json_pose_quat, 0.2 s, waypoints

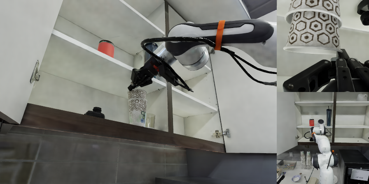R 710 147 827, 85 18 -50, -25 97 -7, 2. Camera 207 505 542, 72 -57 40, -63 -77 4
{"arm": {"position": [0.710, 0.147, 0.827], "rotation": [0.498, -0.127, 0.857, 0.031], "gripper": 0.002}}

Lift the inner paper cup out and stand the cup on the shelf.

{"arm": {"position": [0.707, 0.145, 0.832], "rotation": [0.503, -0.121, 0.855, 0.033], "gripper": 0.000}}
